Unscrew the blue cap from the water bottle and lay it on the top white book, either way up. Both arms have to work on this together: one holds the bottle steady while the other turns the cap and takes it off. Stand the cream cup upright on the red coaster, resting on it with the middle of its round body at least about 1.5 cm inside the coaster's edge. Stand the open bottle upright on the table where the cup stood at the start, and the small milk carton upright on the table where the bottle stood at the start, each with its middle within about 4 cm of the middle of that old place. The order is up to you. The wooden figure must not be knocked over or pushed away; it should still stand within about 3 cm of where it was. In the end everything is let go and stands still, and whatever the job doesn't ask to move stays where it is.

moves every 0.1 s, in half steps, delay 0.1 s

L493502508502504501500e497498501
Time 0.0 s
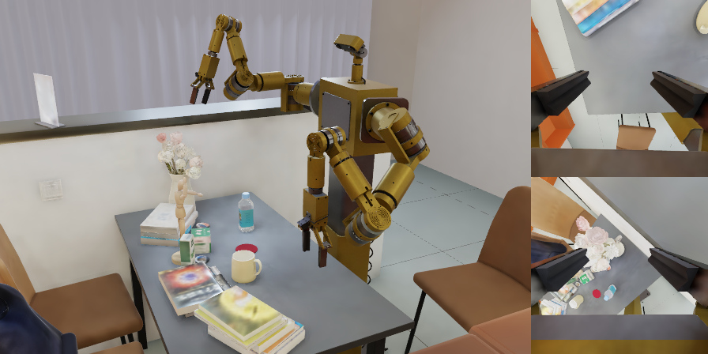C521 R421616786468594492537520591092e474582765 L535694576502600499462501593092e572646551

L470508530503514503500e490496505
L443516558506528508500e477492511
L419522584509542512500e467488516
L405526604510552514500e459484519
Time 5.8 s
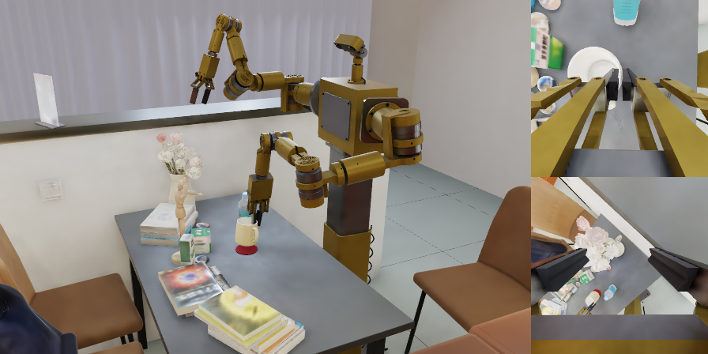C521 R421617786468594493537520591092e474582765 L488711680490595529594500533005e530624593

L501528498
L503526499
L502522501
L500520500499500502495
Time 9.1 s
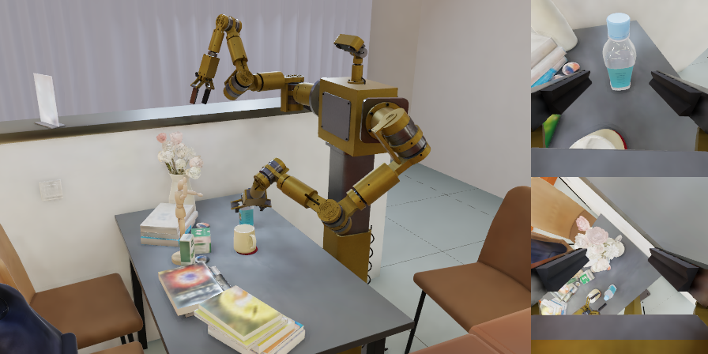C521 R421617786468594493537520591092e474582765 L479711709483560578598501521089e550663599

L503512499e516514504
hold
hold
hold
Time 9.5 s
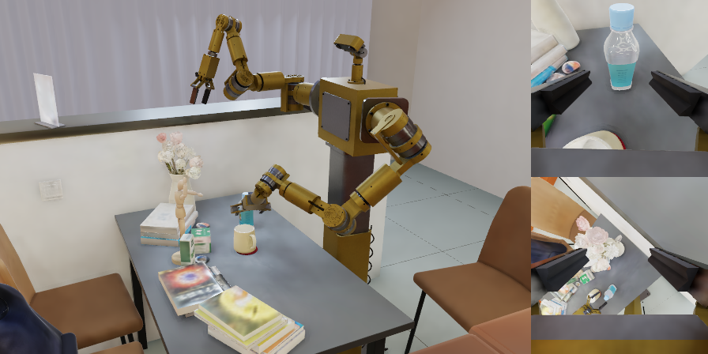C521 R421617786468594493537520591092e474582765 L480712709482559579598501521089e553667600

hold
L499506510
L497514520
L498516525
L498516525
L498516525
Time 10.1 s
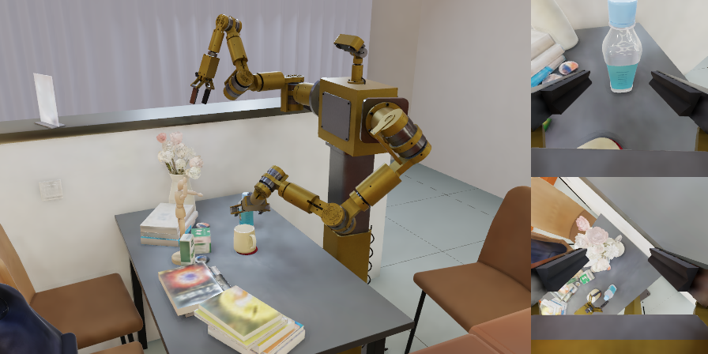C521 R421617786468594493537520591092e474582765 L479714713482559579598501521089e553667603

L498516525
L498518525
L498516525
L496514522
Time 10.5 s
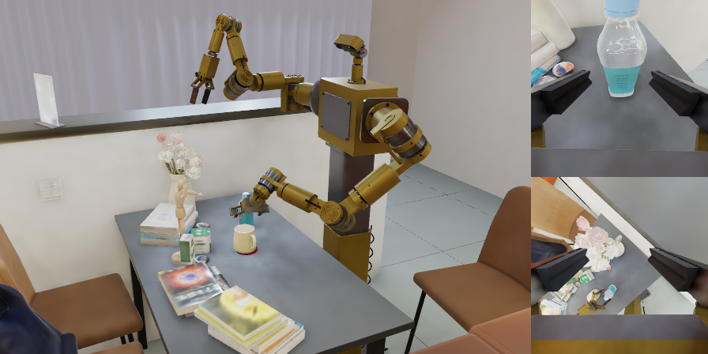C521 R421617786468594493537520591092e474582765 L478718718482559579598501521089e552667608

L496514522
L497512520
L498510518
L497510514
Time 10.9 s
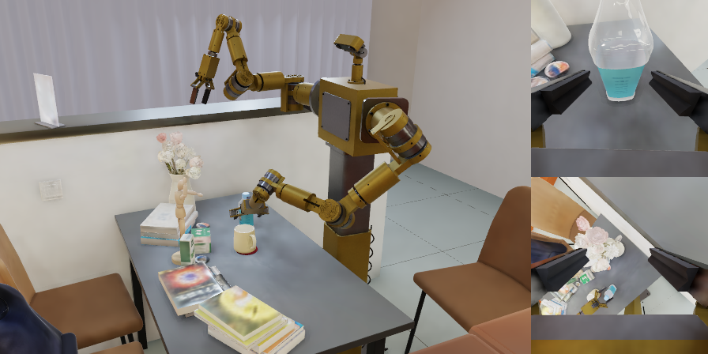C521 R421617786468594493537520591092e474582765 L477722721482559579598501521089e552667611

L497508514
L499504508500500500460
L501500504500500500460
L500500500500500500460
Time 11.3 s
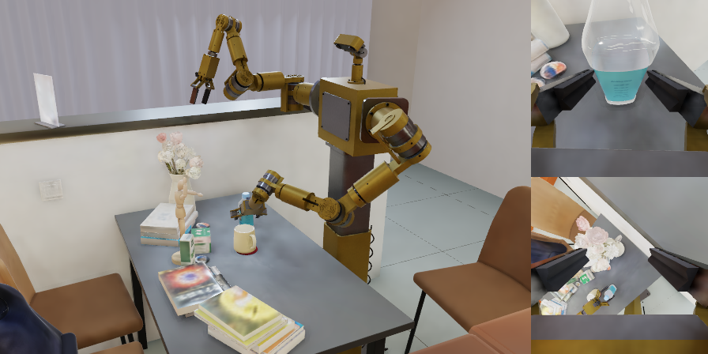C521 R421617786468594493537520591092e474582765 L477723723482559579598501521060e551666613

L500500500500500500460
L500500500500500500460
L500500500500500500460
hold
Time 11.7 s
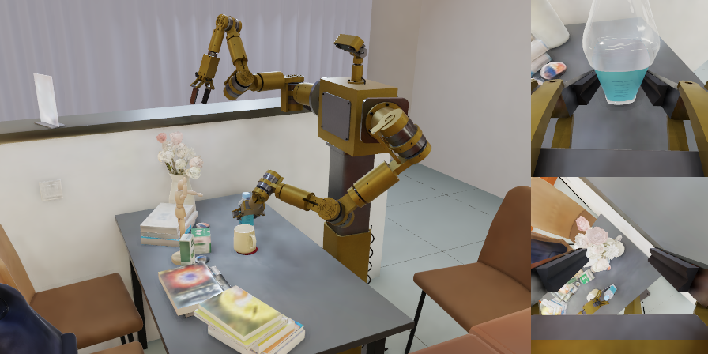C521 R421617786468594493537520591092e474582765 L477723723482559579598501521060e551666613

L500488500
L500476500
L498470499
L498470499
L498474499e491490484
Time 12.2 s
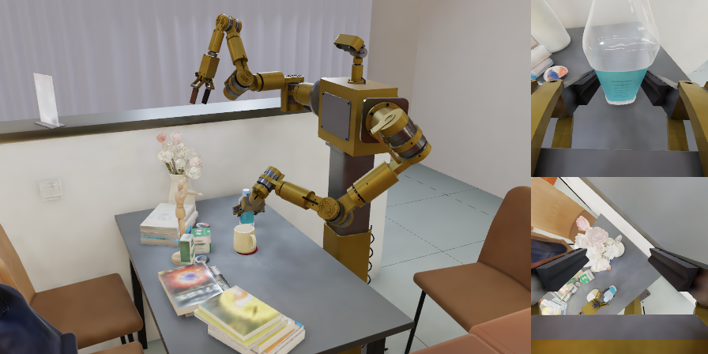C521 R421617786468594493537520591092e474582765 L477719724483559579598500521060e551666612

L498486499e492492487
L497498497
hold
hold
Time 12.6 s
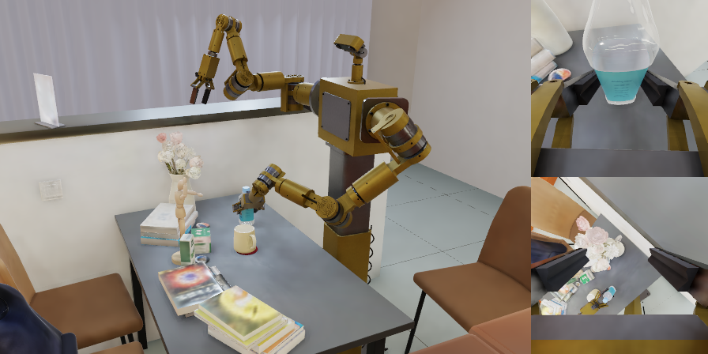C521 R421617786468594493537520591092e474582765 L477716723483559579598501521059e550664608

L493500466e501500479
L480502402e504498442
L475502385e505496434
L482500432e503496463
L494498481
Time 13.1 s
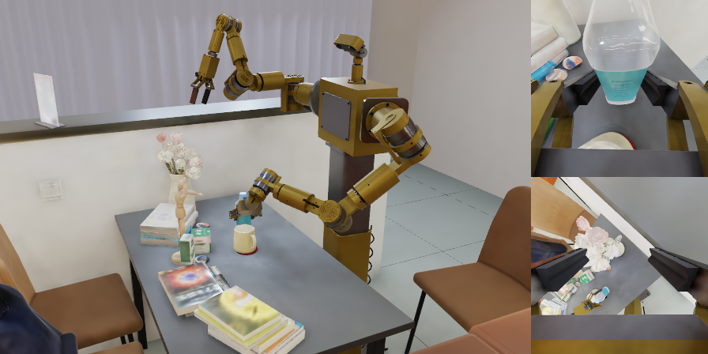C521 R421617786468594493537520591092e474582765 L474717707483559578598500521059e550664602

hold
hold
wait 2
R497500497e501502498
R489500483503498503500e502510494
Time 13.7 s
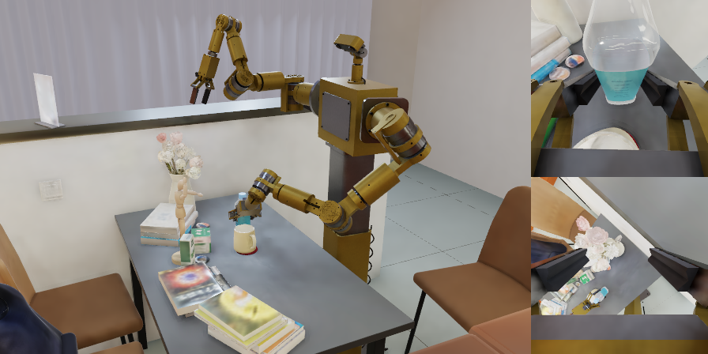C521 R421617785468595493537520591092e475583765 L474717706482559578598501521059e550664601

R481502465506496506500e503522491
R476508449508494507500e505532487
R474514429508492507500e506538483
R475522408508488507500e509546480
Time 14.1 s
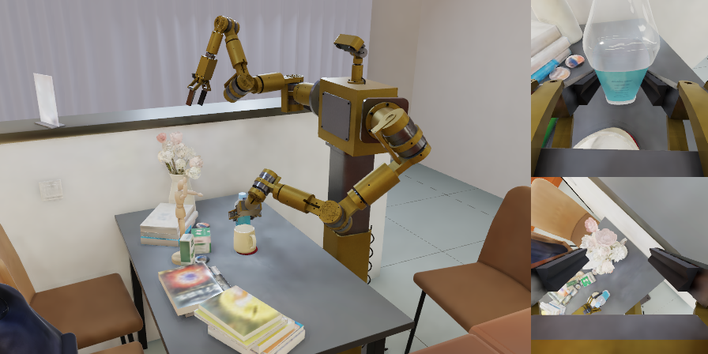C521 R417617777464593495534518592092e475588763 L474717706482559578598501521059e550664601

R484536390509484505500e512552479
R498552376509484503500e516560478
R517570364508482501500e518564479
R541586357506480496500e522566480
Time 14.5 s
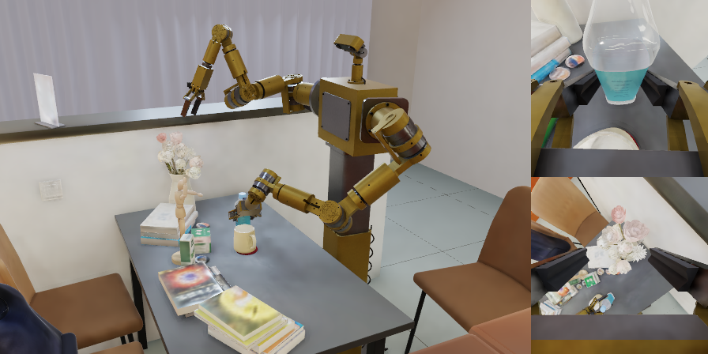C521 R414625752460592496524515596092e478598759 L474717706482559578598501521059e550664601

R563602361504480489500e523564483
R583616368505480485500e526564486
R604624382505482480500e528564487
R621626401506484477500e529562489
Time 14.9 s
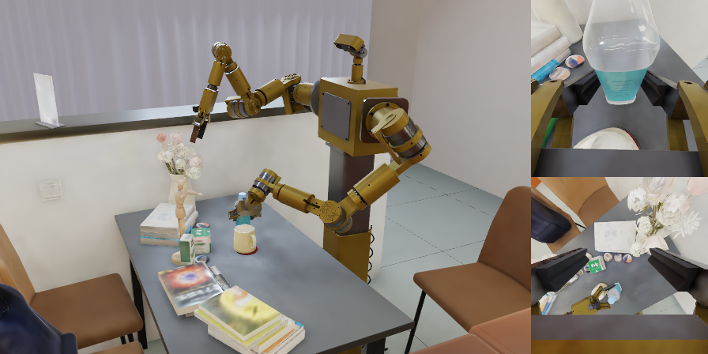C521 R431649720471595492511511599092e483613756 L474717706482559578598501521059e550664601

R631624419507486475500e528558493
R632616439507490475500e527554495
R627602459509492476500e527548497
R617586476510494478500e524540498
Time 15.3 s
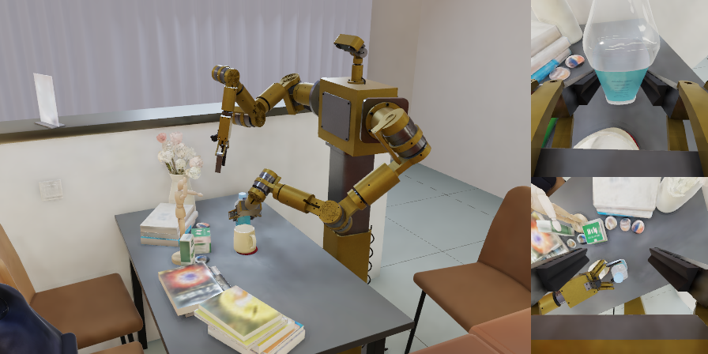C521 R455670707487599494507507600092e488622754 L474717706482559578598501521059e550664601

R598568486509496482500e520532499
R573550492505496487500e515526501
R543528498503498492500e508516501
R516512502e504506501
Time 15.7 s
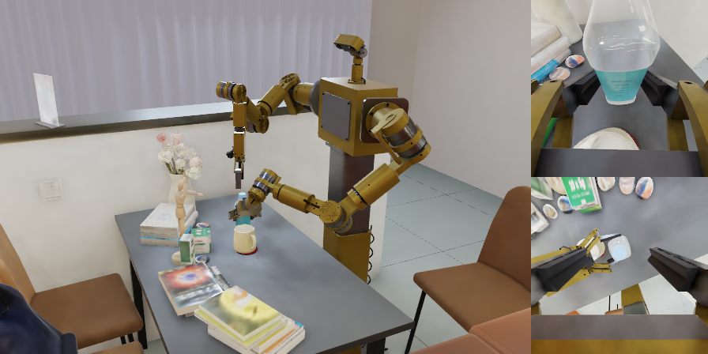C521 R473682704498600499505501600092e491628754 L474717706482559578598501521059e550664601

R504504499
hold
hold
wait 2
R500512500500500500460
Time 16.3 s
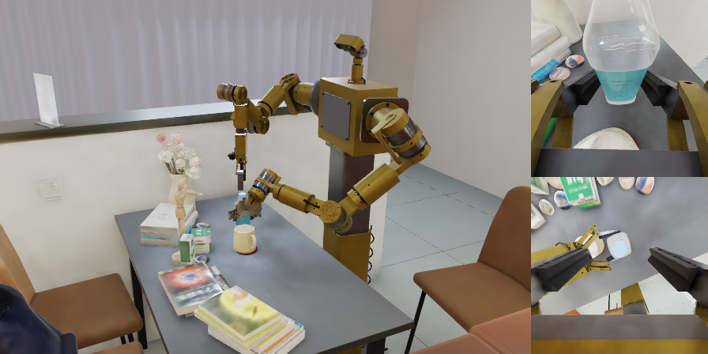C521 R474683704499600499504501600092e492629754 L474717706482559578598501521059e550664601

R502522501500500500460
R503528503501500498462
R504526501500500500481e486514514
R504524501e484510515
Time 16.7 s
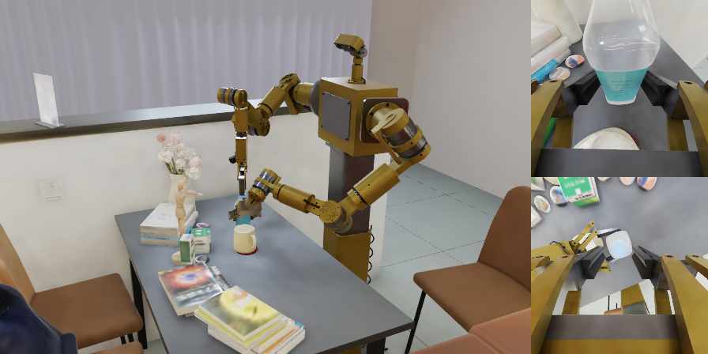C521 R475687703500600499504501600045e492632755 L474717706482559578598501521059e550664601

R496522505
R497512503
R499506502501500498460
R500502500501500498460
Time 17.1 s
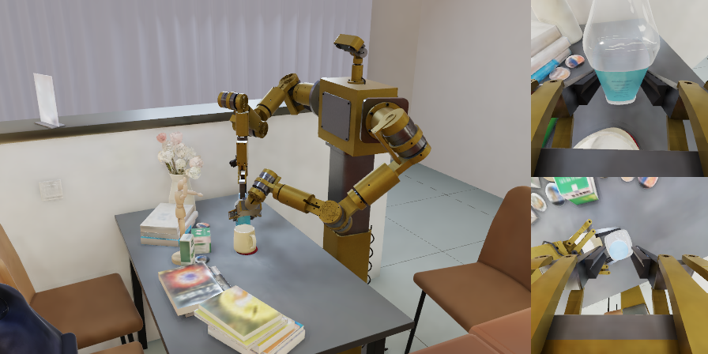C521 R475691704499600499504501600037e491634757 L474717706482559578598501521059e550664601

R500500500500500500469
R500500500500500500472
R500500500500500500472
R500500500500500500472
R500498500500452500490
R500500500500404500490
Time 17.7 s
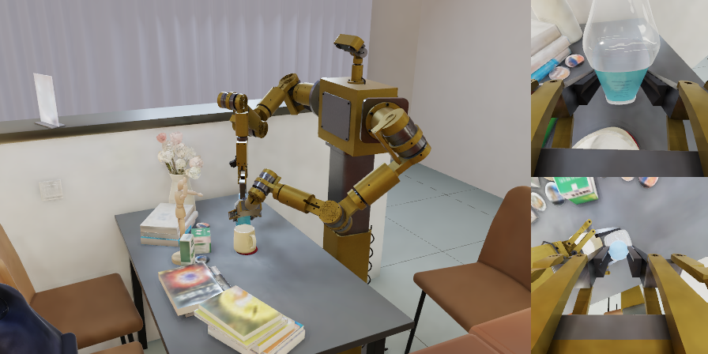C521 R475691704500600499496501600028e490633757 L474717706483560578598501521059e550664601

R495498502499396502490e458478523
R495498502499396502490e458474523
R492496506501394503490
R492496504501394503490
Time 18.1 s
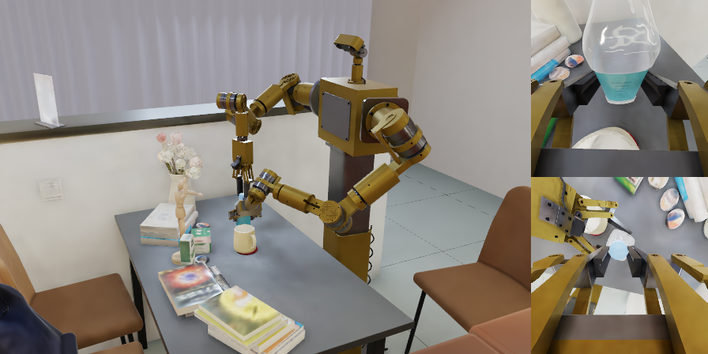C521 R475691704500600499426501567028e483630761 L474717706483560578598501521059e550664601

R493496502499394502490
R496496501500394500490
R497496501502394501490
R497496501499396502490
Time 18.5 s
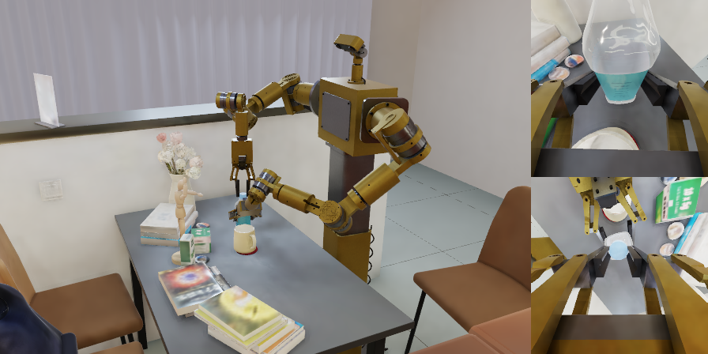C521 R475690703500600499401500490028e478625764 L474717706483560578598501521059e550664601

R497496501499394502490
R497498503500394500490
R497486501500436500490
R497474501502478501490
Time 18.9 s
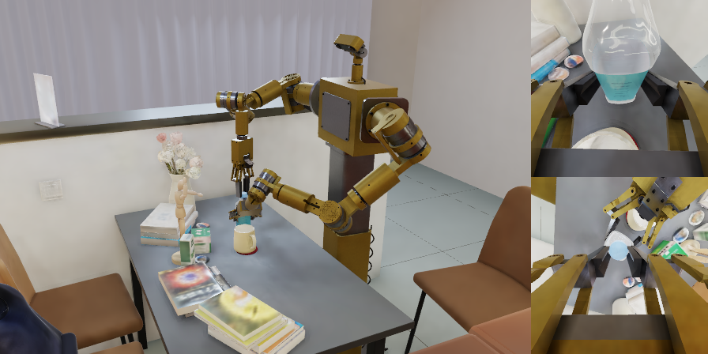C521 R475689703500600499435499424028e475621766 L475717707483559579598501521059e550664601

R501470498500486500490
R499470497500486500490
R498470499500486500490
R500480500499492502490
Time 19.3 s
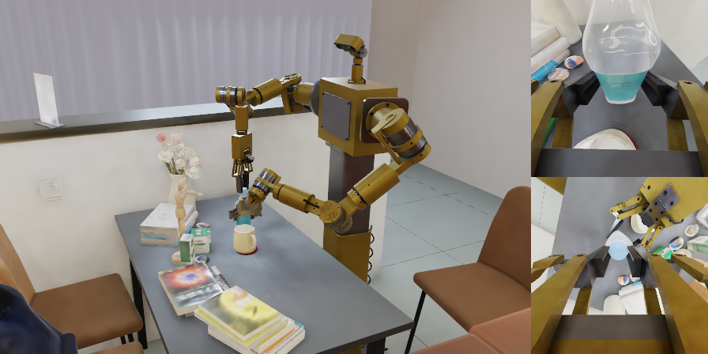C521 R475683704501600500447500415028e475617765 L475716707483559579598500521059e550664601

R498494499
hold
hold
hold
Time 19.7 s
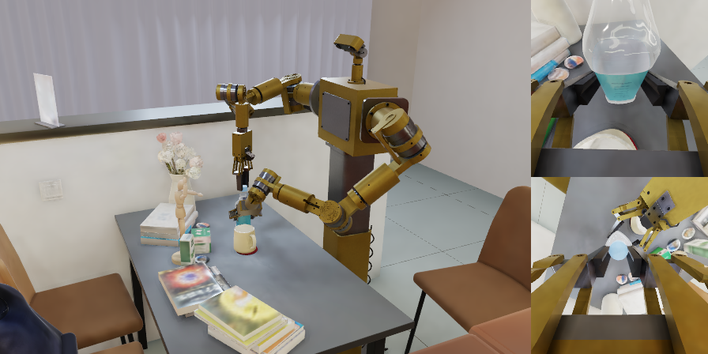C521 R475682704500600499448500415028e475616765 L475716707483559579598500521059e550664601

R493500491496508499490e500500500
R472502471490526499490e499506502
R440504447482548496490e497510501
R408508437477568494490e496516505
R378516444475584493490e493520508
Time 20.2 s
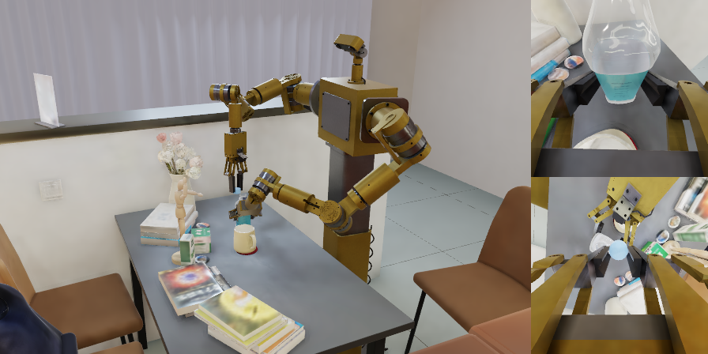C521 R466682695500599489427492432028e475617765 L475716707483559579598500521059e550664601

R355530461476592491490e490524511
R341544488477598487490e489526513
R338558519481598487490e488528515
R350572544487590489490e488524515
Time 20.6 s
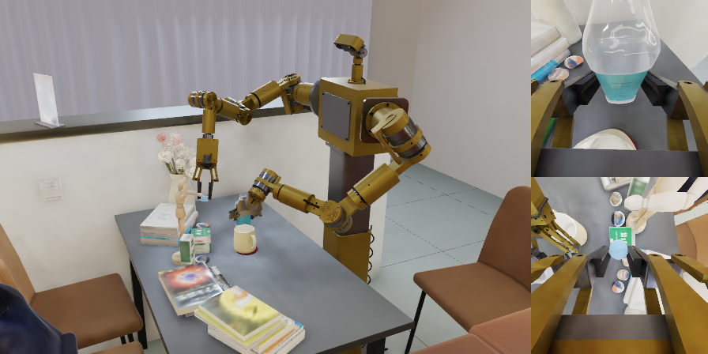C521 R433688688492596473400491498029e473622767 L475716707483559579598500521059e550664601

R373576557491578488490e488520515
R399572564495566490490e489516513
R432558554496548492490e492516512
R463538533497526497490e494516511
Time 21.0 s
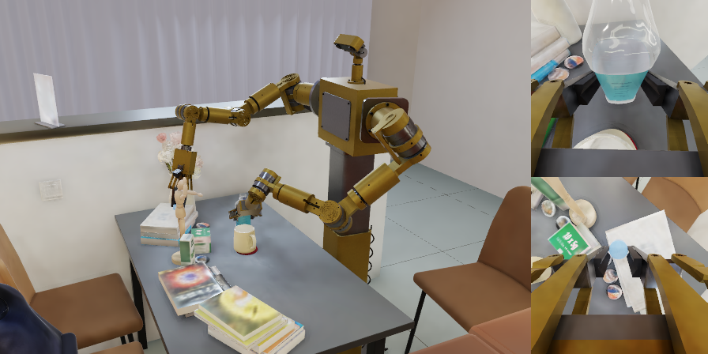C521 R407702699484595474414499550029e471625770 L475716707483559579598500521059e550664601

R488516515499510497490e498510506
R498506506
hold
hold
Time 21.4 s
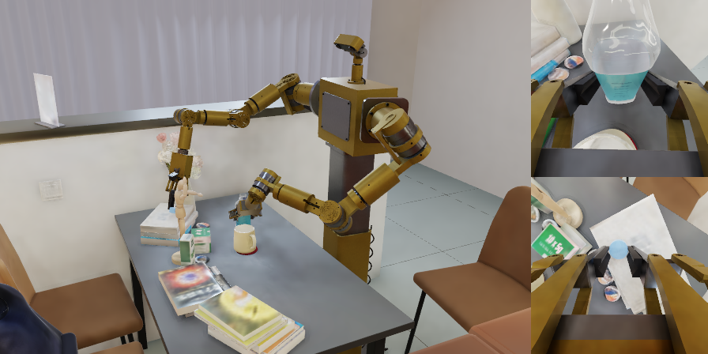C521 R404706703483595475418501558029e470627771 L475716707483559579598500521059e550664601

hold
R500512500
R500524500
R502530501
R504530501
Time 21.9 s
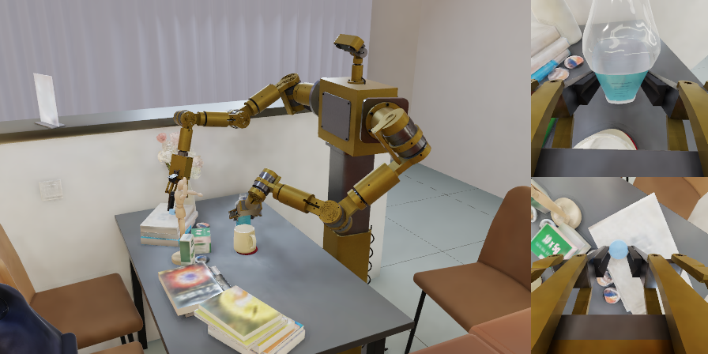C521 R404709703483595475418500558029e470627771 L475716707483559579598500521059e550664601

R504518501500500500517
R502506501500500500517
R500502500500500500515
hold
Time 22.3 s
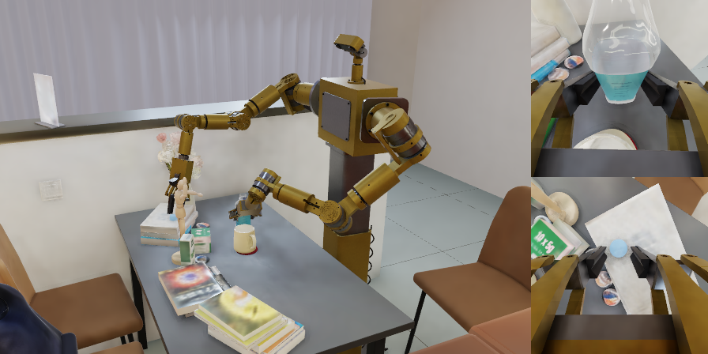C521 R404712703483595475418500558042e471629771 L475716707483559579598500521059e550664601

hold
hold
hold
R501488503500500500516
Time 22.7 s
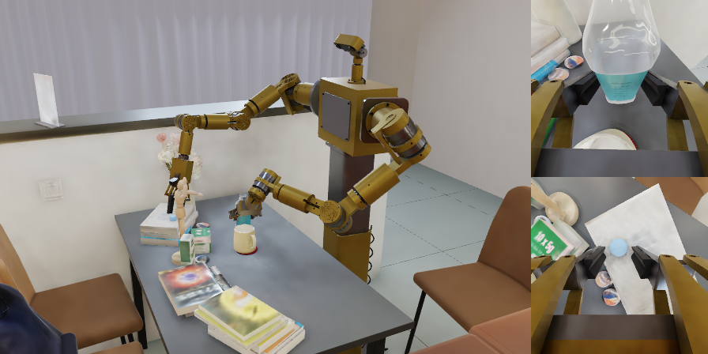C521 R404712703483595475418500558044e471629771 L475716707483559579598500521059e550664601

R504476506500500500516
R502472505499500502511
R502474507
R502480507
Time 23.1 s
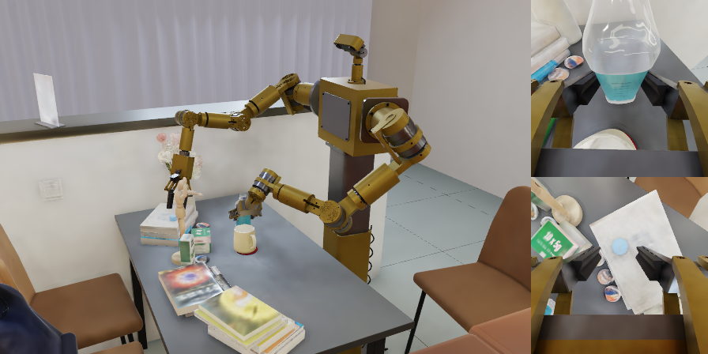C521 R405707704483595475418500557059e471630771 L474716707483559579598500521059e550664601

R502478505
R504474506
R504472508
R504472508
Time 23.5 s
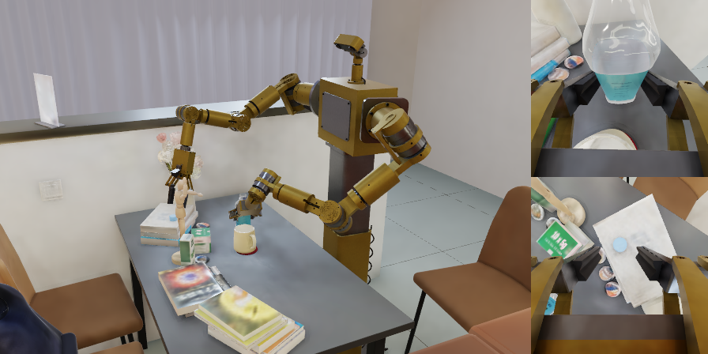C521 R406702705483595475418500557059e471631772 L474716707483559579598500521059e550664601

R502478505
R499490502
hold
hold
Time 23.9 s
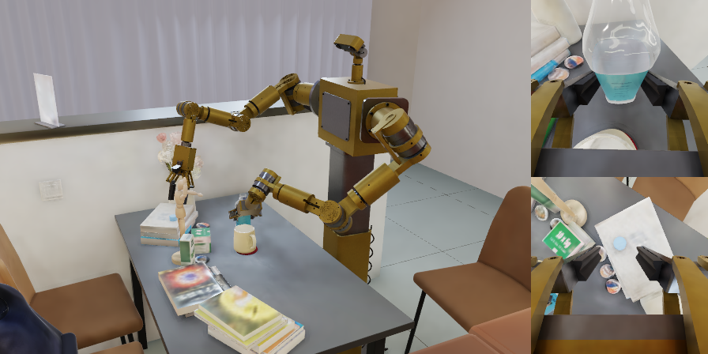C521 R407699706483595475418500557059e471631772 L474716707483559579598500521059e548661599

hold
L476454483500498500490e483480489
L434348442501492498490e449434465
L411260411499486502490e430396445
L428288421499488508490e447408451
L465396462499494508490e477454475
